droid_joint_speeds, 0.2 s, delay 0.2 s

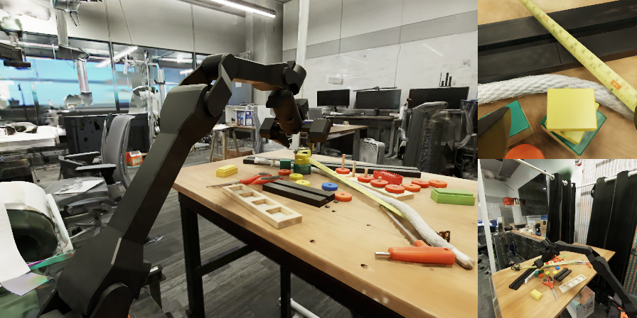R joints 15 130 129 -46 0 0, 578 159 85, 65 18 -74, 26 -97 0, 68. Camera -13 -295 210, 61 76 -22, 77 -63 -2

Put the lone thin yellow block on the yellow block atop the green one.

[0.01, -0.16, -0.14, -0.02, 0.00, 0.00, 0.20]
